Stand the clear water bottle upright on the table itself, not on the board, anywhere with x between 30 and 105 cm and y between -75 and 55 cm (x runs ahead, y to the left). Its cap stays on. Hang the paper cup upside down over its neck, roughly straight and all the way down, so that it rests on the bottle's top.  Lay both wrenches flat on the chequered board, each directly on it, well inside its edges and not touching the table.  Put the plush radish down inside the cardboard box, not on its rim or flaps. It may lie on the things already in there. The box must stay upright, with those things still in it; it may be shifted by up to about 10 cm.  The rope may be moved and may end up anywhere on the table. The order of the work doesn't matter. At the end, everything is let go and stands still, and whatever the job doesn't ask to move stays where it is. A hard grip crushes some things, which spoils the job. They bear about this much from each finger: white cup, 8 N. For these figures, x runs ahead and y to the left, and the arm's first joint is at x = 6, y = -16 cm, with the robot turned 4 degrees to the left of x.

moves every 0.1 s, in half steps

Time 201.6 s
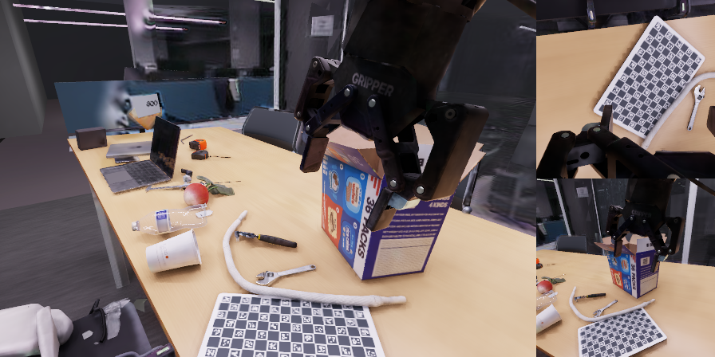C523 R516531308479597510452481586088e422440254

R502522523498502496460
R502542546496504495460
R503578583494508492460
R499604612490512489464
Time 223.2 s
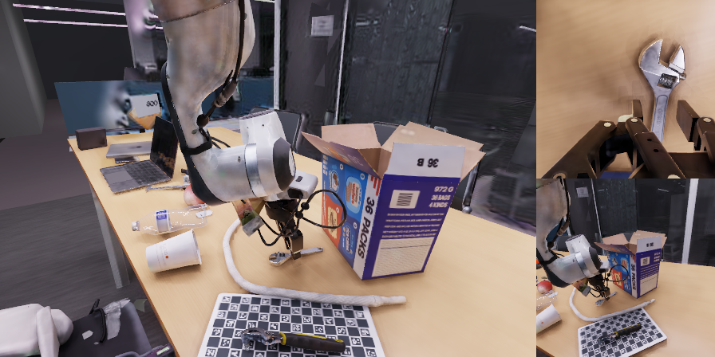C523 R517611395522597507470500596039e464464324

R511528519502494499500
R513528518499494498500
R513528518499494498500
R513528518499494498500
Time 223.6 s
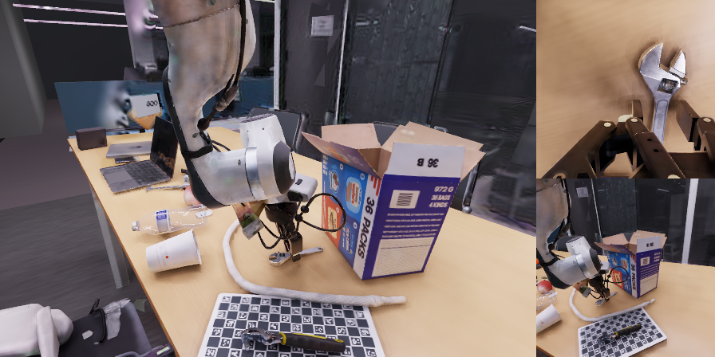C523 R517612395522597507470500595039e465465324

R513528518499494498500
R513528518501494497500
R513528518501494497500
R512528516
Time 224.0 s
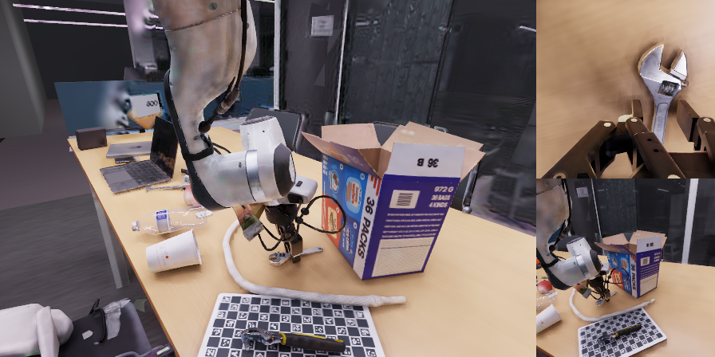C523 R517613395522597507470500595039e465466325

R512532516
R512536516
R511538514
R511542514
R500500500500500500500
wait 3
R500500500500500500460
R500500500500500500460
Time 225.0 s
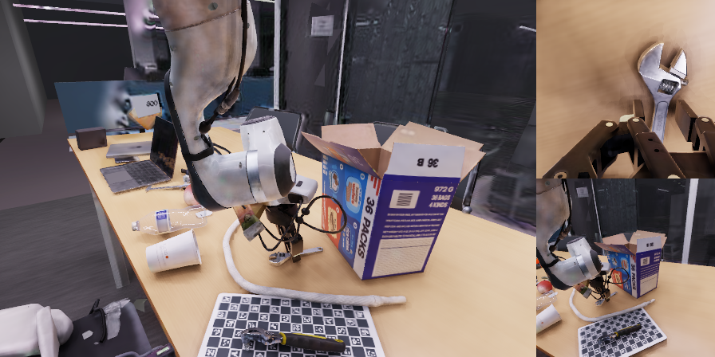C523 R517613395522597508470499595032e465466325

R500502500500500500463
R498502501500500500473
R498504501500500500482
R498504501500500500485
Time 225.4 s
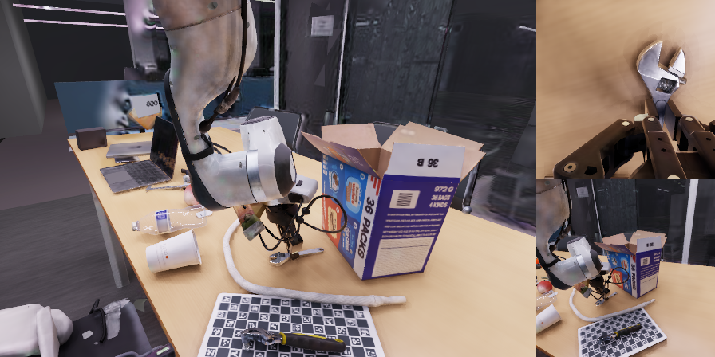C523 R517613395523597508470500595015e465466325

R498504501500500500485
R498504501500500500485
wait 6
R496472500
R495440498
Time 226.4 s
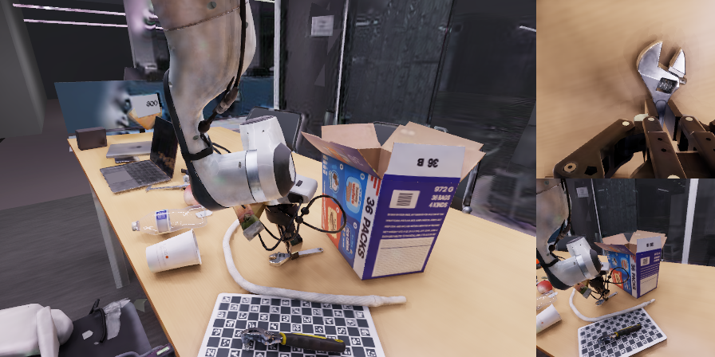C523 R517613395523597508470499595015e464465325

R492422497
R493408495
R494422492
R496444491
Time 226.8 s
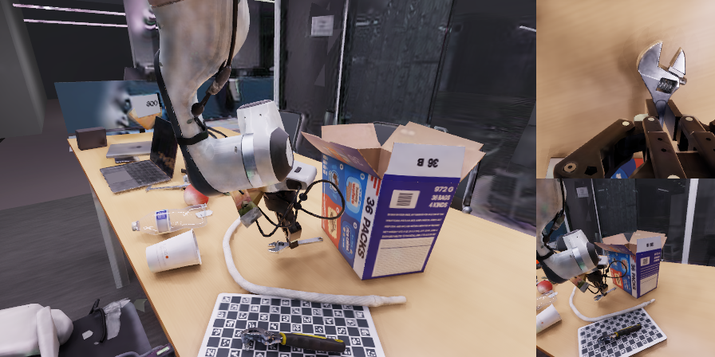C523 R516605396523597509471498596015e463461321

R496464491
R497478490
R499482494
R500480496
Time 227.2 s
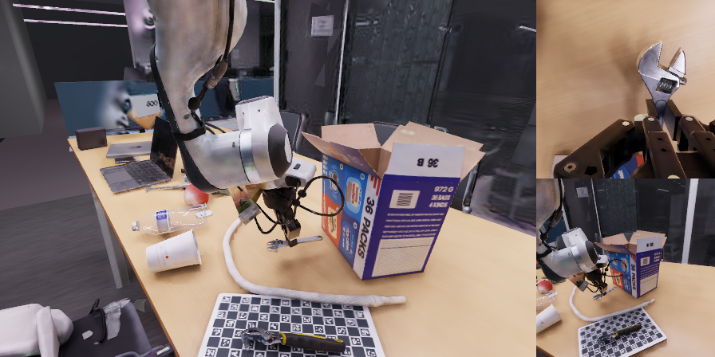C523 R516603395523597508471499596015e462459320

R501480497
R502482499
R504490498
R503496496
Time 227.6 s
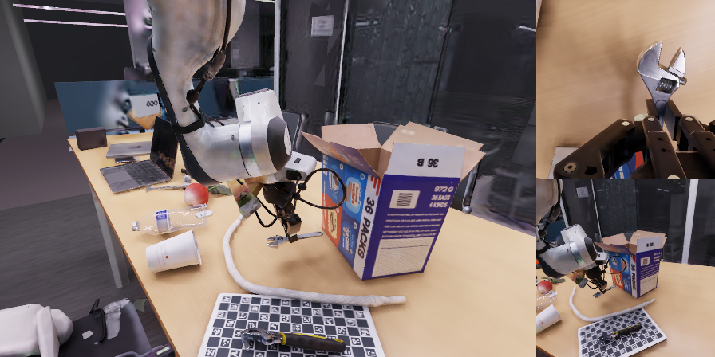C523 R516600395523597508470500595015e462458318

R501502497
R499506498
R498504501
R499504503
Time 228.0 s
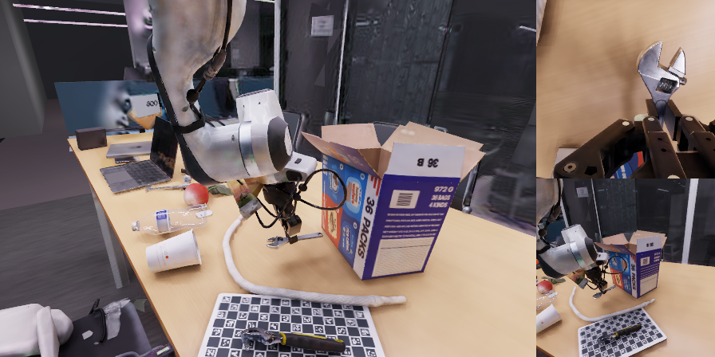C523 R516601395522597507470500595015e462458318

R502502504
R502502504
R502502504
R502502504
R502502504
R502502504
R502502504
R502502504
R502502504
R502502504
R502502504
R499494476500506500490
R495488449498512501490
R488490393496524500490
R481490347496534500490
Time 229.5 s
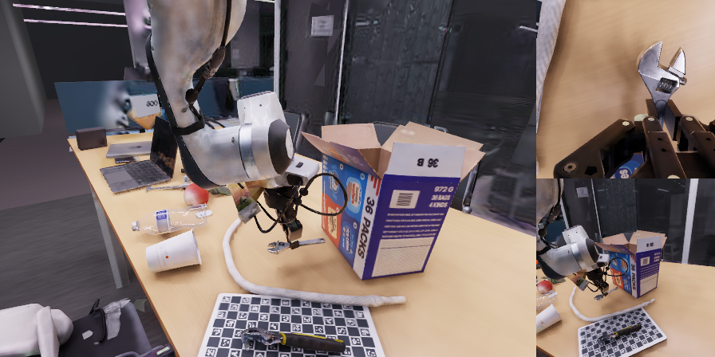C523 R516602388522597504476501597015e461456316

R471486316495540498490
R465482304495540498490
R459476306495540498490
R458470313496540497490
